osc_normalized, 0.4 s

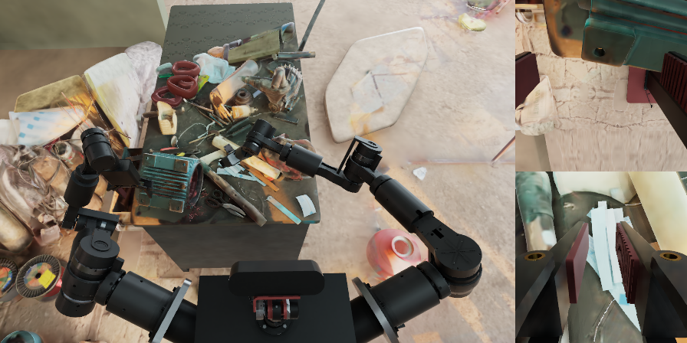R 578 156 89, 42 31 -85, 59 -81 0, 22. L 376 463 181, 1 1 -100, 0 -100 -1, 86. Camera -141 22 1213, 51 1 -86, -2 -100 -2

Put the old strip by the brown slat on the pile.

[-0.007, -0.012, 0.003, 0.000, 0.003, -0.002, 0.46, 0.000, 0.000, 0.000, 0.000, 0.000, 0.000, -1.00]
